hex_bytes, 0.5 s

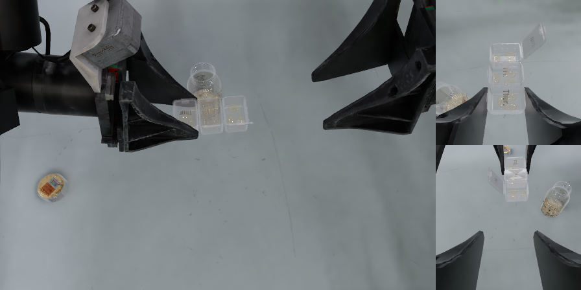R 106 287 215, -97 23 -5, -6 0 100, 56. L -43 325 218, 97 23 6, 5 2 -100, 38. Camera 459, -2 88 48, 100 3 0

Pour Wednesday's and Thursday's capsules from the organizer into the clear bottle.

8008008008008008005A37FD7F57FF805800802FFF
